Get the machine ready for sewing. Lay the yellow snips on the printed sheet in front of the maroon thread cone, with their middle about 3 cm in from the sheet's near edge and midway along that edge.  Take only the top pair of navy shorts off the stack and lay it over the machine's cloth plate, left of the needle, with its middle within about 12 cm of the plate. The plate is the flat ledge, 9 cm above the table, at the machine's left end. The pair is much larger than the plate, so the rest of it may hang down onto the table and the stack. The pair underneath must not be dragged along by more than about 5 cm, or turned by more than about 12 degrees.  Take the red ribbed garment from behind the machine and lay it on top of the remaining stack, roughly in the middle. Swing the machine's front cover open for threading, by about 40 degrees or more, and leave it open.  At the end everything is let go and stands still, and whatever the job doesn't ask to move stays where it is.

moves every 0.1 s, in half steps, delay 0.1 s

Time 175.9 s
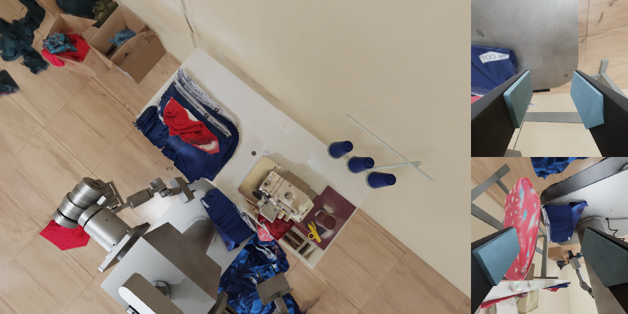C583 R542847141476584549411500455069e523764059 L435895246530595508444511582044e365787225

R488524503
R486524503496500500500
R486524503496500498500
R486524505496500498500
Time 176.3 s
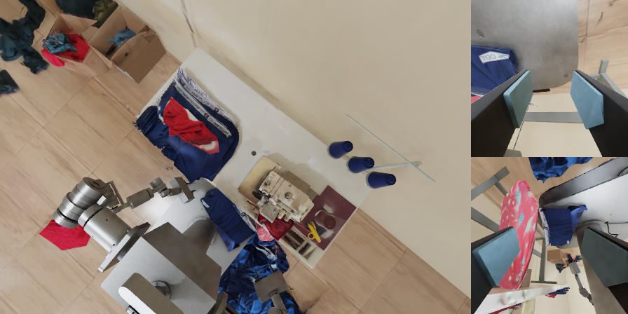C583 R540851142477585547411501454069e521766061 L435895246530595508444511582044e365787225

R486526503
R488524505496500498500
R488520503
R486520505498498498500
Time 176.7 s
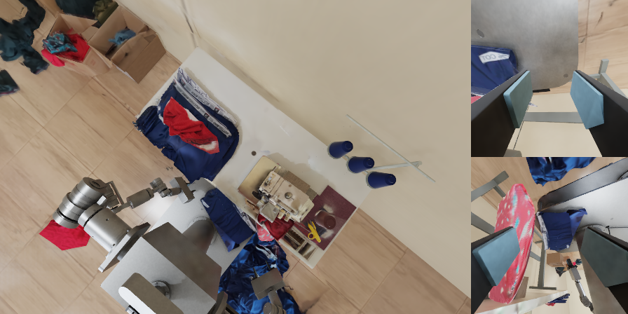C583 R537857142478587544411501454069e518768064 L435895246530595508444511582044e365787225

R488524503
R486524505496500498500
R486524505
R485524507496500498500
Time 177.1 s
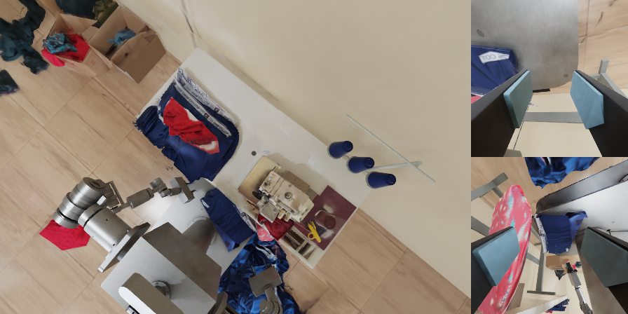C583 R535862143480588542411502454069e515770066 L435895246530595508444511582044e365787225

R488524505
R486524505496498498500
R488520503
R488520505498500498500
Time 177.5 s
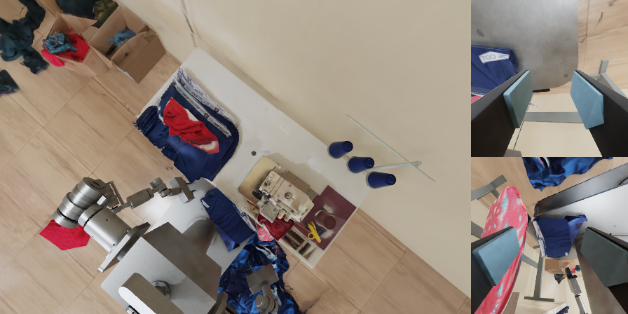C583 R532867144481590539412502453069e512772070 L435895246530595508444511582044e365787225

R488524505496500498500
R486524505
R487524507496500498500
R486524505
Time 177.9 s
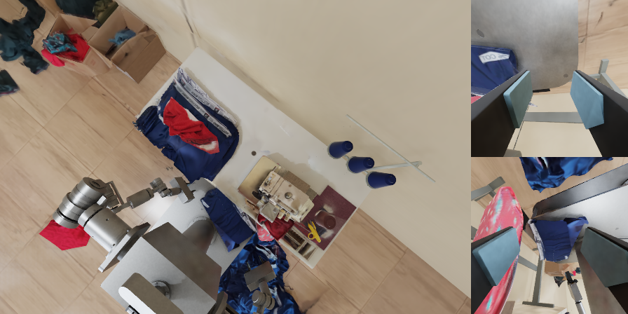C583 R530872144483591537412503453069e510773073 L435895246530595508444511582044e365787225

R483524507496500498500
R486524503
R488520505498498500500
R490520503496498498500
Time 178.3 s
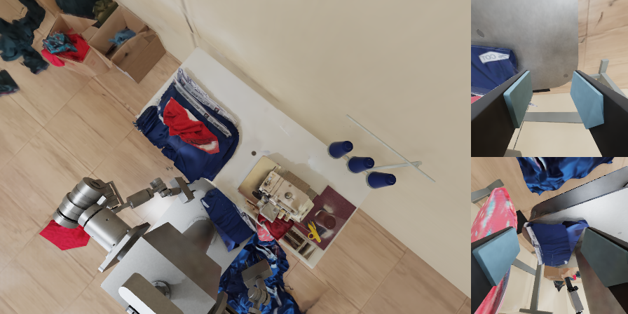C583 R527877145484592535412503453069e507775077 L435895246530595508444511582044e365787225

R488522505
R485524507496500498500
R488526505
R486524505496500498500
